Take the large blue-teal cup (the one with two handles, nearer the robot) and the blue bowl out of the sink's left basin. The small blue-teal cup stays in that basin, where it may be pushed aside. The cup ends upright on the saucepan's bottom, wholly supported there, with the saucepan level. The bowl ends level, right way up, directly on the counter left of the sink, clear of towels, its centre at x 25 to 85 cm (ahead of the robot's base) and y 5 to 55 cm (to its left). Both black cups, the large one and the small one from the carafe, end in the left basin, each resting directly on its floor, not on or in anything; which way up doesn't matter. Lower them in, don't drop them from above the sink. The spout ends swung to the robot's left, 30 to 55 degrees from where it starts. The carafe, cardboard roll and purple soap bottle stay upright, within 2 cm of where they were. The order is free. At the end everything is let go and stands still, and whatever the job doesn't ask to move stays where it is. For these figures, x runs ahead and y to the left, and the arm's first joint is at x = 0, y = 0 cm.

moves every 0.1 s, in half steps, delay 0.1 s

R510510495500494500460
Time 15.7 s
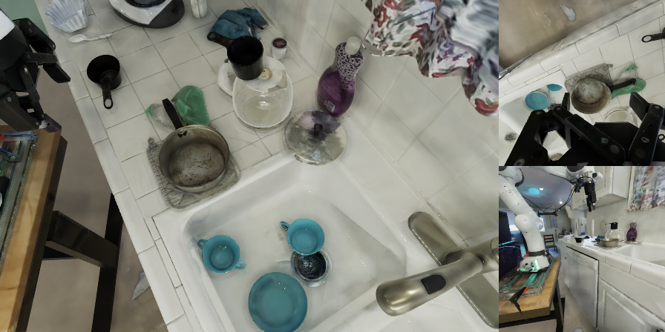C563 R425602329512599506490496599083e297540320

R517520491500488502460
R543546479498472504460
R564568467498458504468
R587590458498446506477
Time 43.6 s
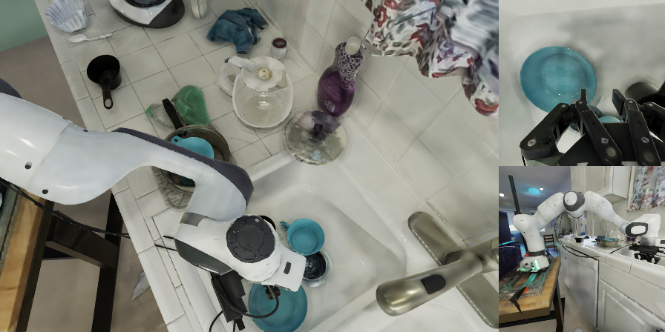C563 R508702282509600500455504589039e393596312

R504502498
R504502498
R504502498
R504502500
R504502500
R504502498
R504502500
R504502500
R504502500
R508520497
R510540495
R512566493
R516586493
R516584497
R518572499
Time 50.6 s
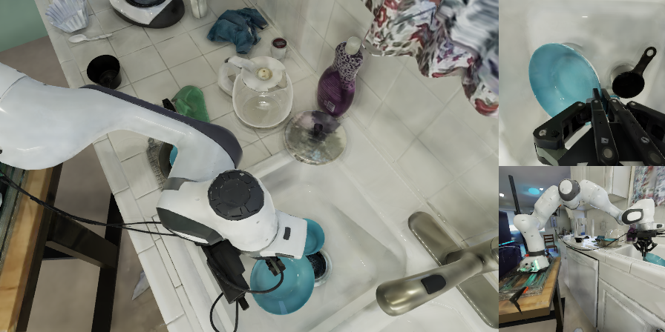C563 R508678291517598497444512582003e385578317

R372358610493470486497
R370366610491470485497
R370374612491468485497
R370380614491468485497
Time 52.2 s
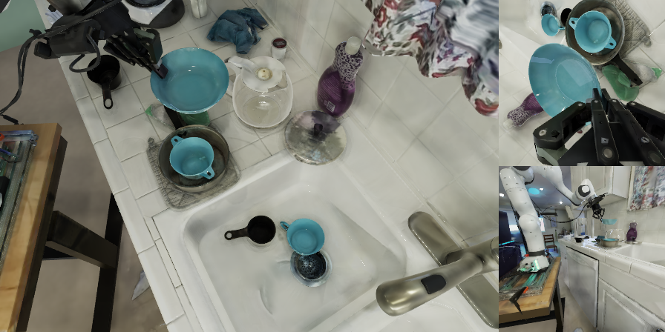C563 R454617364545589497416543531003e317538322

R365490634491478489497
R367498632491480491497
R365508628491480491497
R365514626491482491497
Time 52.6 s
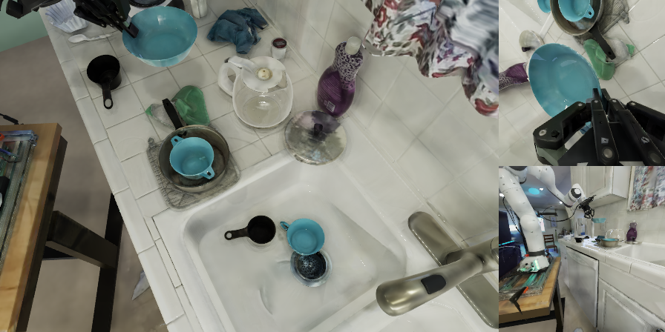C563 R437614387549587499414549518003e308538322

R362526620491482491497
R362536616491484493497
R366554610494488494497
R369570606496492494497
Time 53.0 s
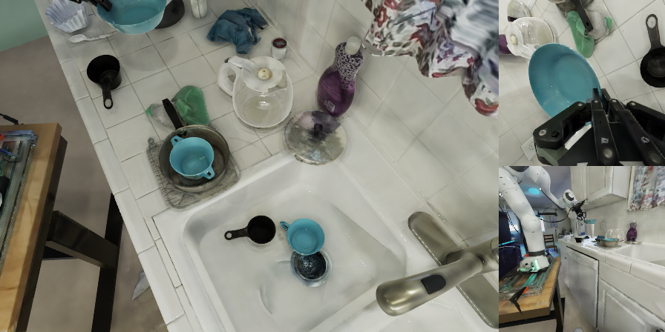C563 R419616408552585501415552506003e304539323

R387596602498498498497
R401620603
R427646598502506504497
R447662596507510508497
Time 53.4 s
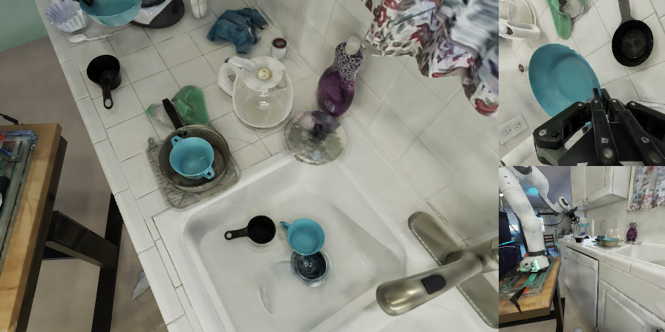C563 R402628424554584500416554502003e306539328

R468666585509512507497
R483666573511512509497
R492652555509508509497
R493638541509504507497
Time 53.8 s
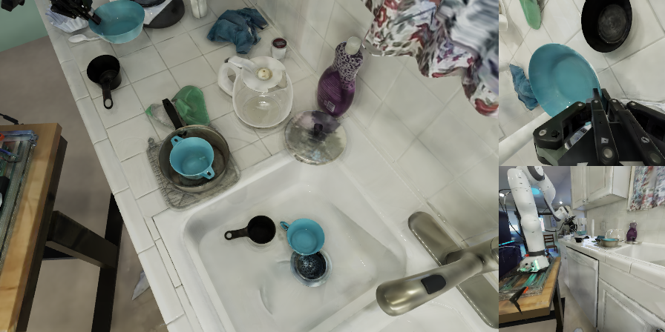C563 R396650434553585498415553507003e321540338

R492606527506502506497
R487580519506502504497
R487548515506500504497
R487526511506500502497
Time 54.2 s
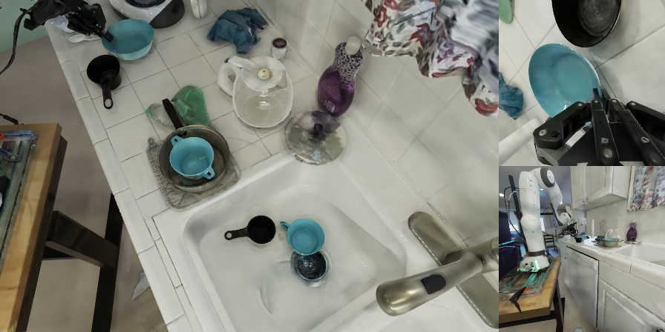C563 R397665437550586498414550509003e334543344

R486512507506498502497
R486508505
R486508503
R486508501
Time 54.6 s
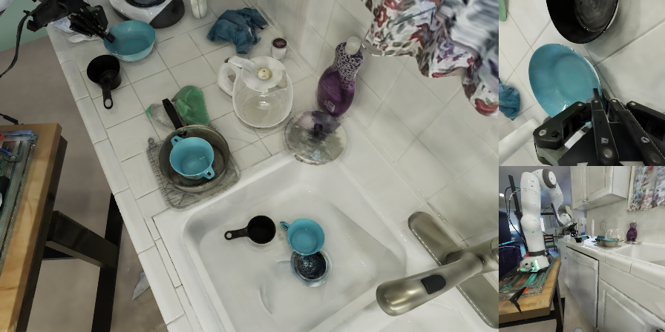C563 R397666438550587499414550510003e336544345

R486510497
R488510495
R491506493
R496502494
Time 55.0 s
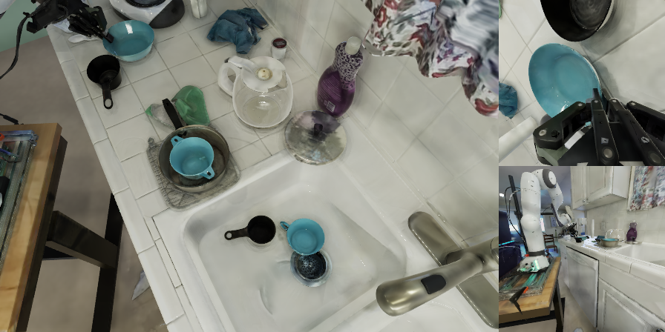C563 R396667439550587500414549510003e336544345

R496502494
R496502494
R496502494
R496502494
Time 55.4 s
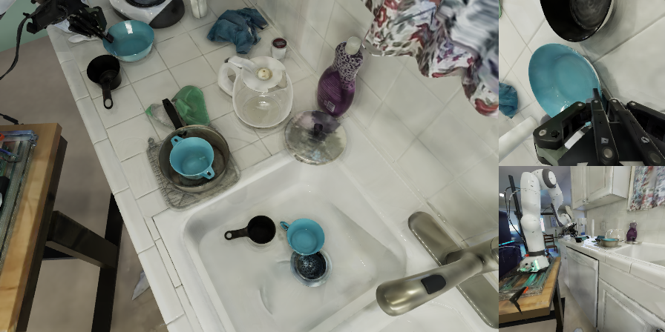C563 R396667439550587501414550510003e336544345

R496502496
R498502496
hold
hold
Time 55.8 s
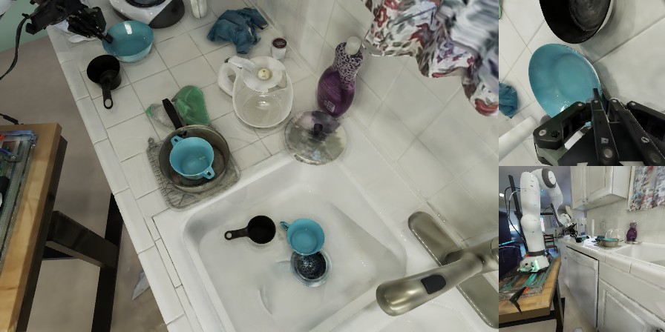C563 R396667438550587501414550510003e336544345

hold
R500500500500502500519
R500500500500502500519
R490484499500502500518
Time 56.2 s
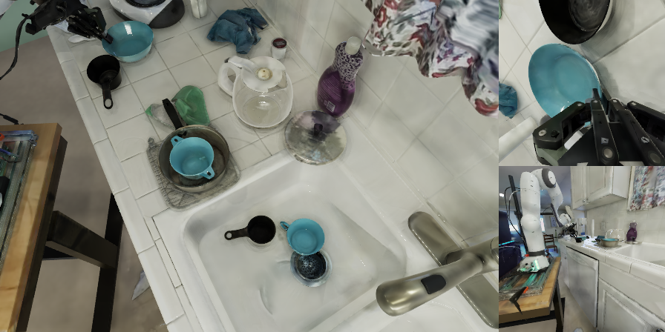C563 R395668438550587501414550510009e335543345

R484462505500500500508
R472436504
R464416499
R461408463494492504516
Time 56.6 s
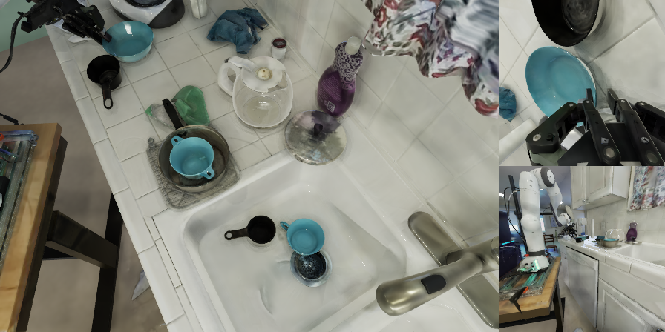C563 R393665438548588501413547513022e332543343

R461408429493488511516
R470418388491484519514
R480430363492480523500
R488446359494480523500
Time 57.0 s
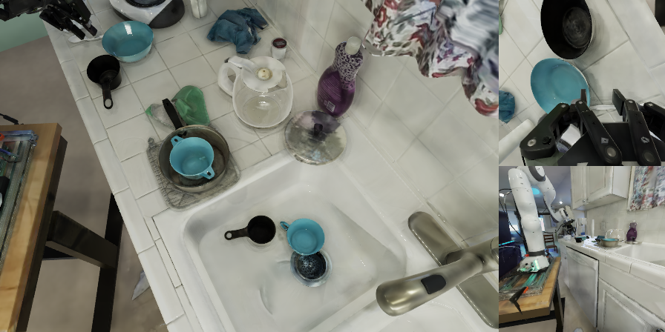C563 R386656430538592499408538510039e318539336

R488458366495480520500
R486476395495482516500
R484486419495484514500
R489504453495486508500
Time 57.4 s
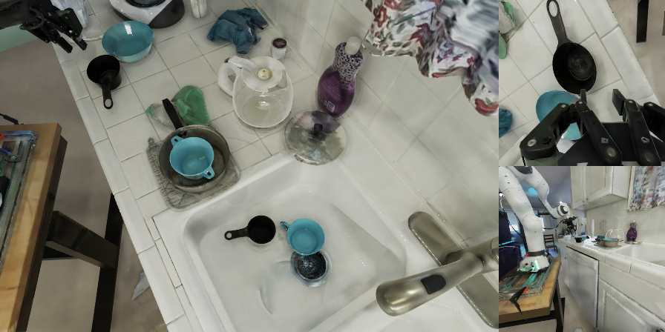C563 R386651411528596501404528505039e304538325

R494518476496488504500
R497518492496490502500
R500510502498490502500
R502502506498492502500
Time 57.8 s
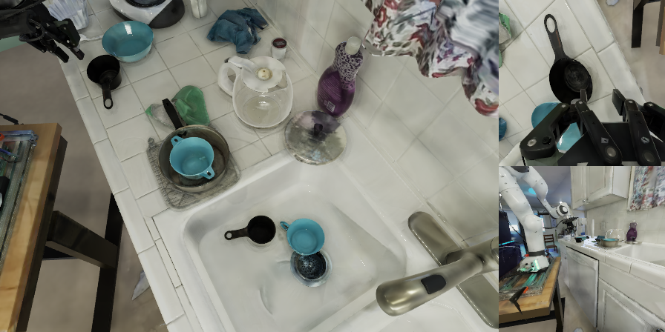C563 R385653406525597500403525502039e302539322

R503498510498492502500
R503498510498492502500
R503498510498492500500
R503498510500492500500
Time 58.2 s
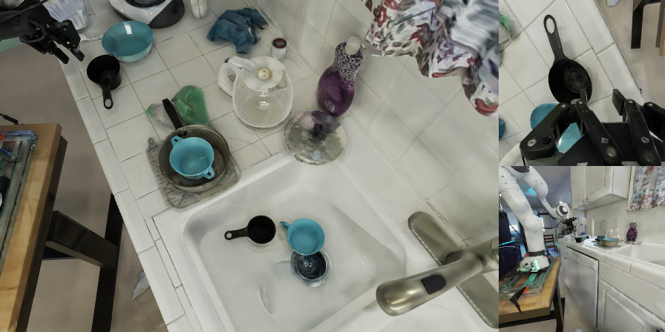C563 R385653406525597500403525501039e302539322

R503498510
R503498510
R503500508
R502500506
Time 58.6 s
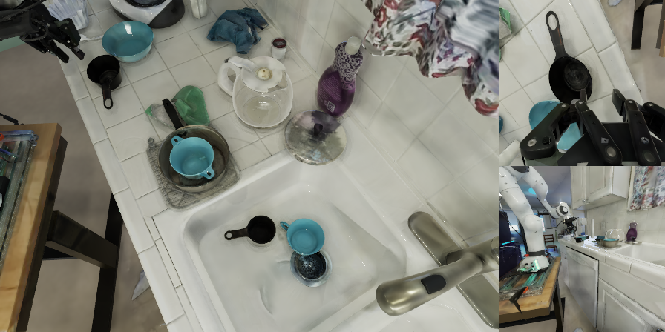C563 R385653406525597501403525498039e302539322

hold
hold
hold
hold
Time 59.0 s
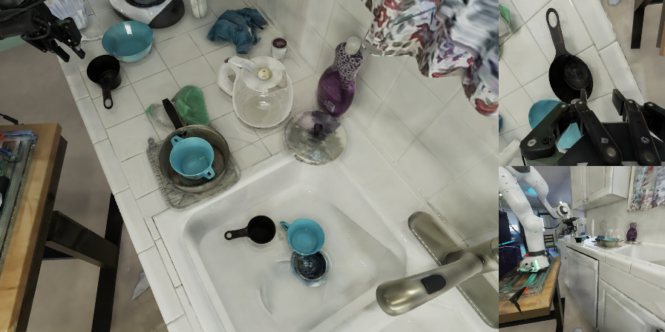C563 R385653407525597501403525498039e303539322

hold
R510518497
R518536497
R526562494
R531582492
R527584492
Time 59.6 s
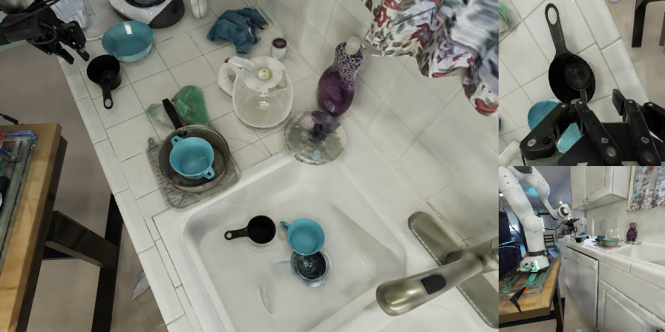C563 R387657408525597502403525498039e306538325

R522576494
R512552497500504498462
R506530498500504496462
R502512496500504496464
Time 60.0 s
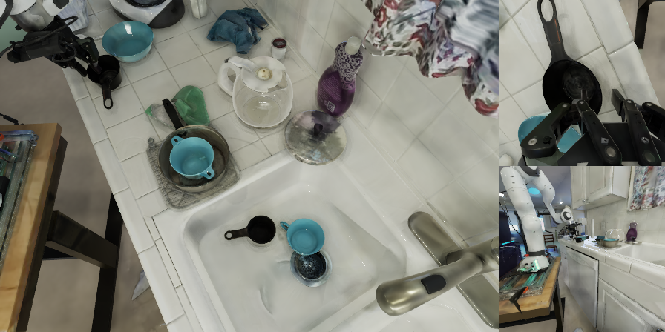C563 R390667407524597502403524497031e314538330

R502502494500504496474
R502498494500504496484
R501498492500504496493
R501480492
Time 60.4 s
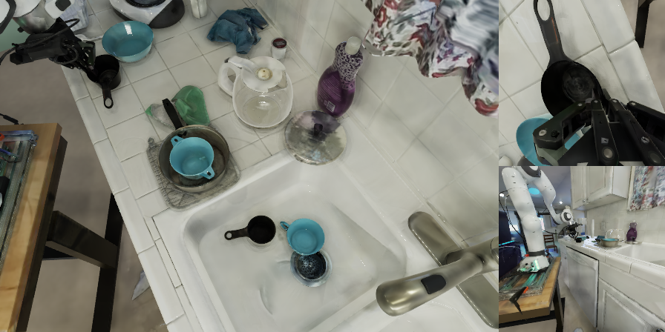C563 R390668408524597502403524498004e316538331

R502464494
R503432488
R505404484
R506406477
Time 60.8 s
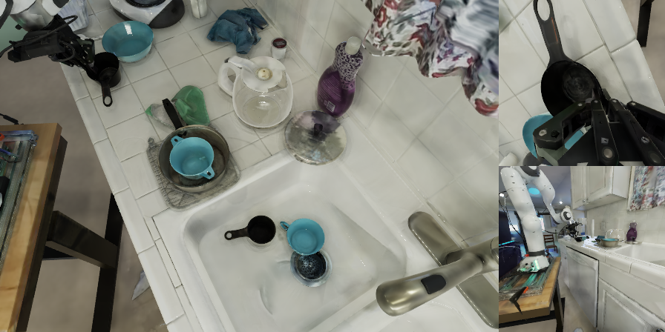C563 R392665407526597502403526500004e313538330

R504416476498500502497
R497446480
R491470485
R487486491498496506497
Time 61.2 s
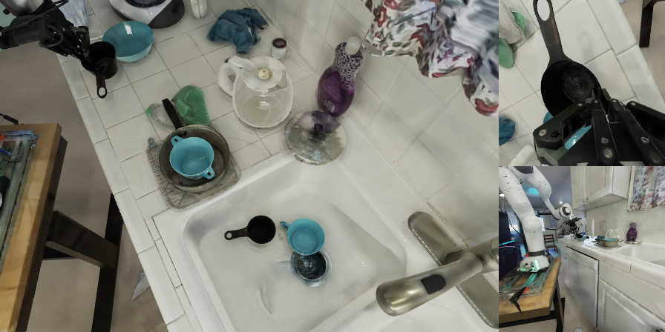C563 R394654405528596501404528502004e306538325

R488492495498496506497
R488494495498496506497
R488494495500496506497
R490492497500496506497
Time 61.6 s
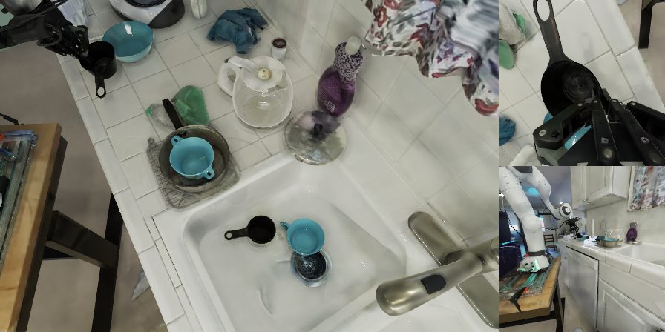C563 R393654404527596501404527501004e306538325

R494492498
R496494498
hold
hold
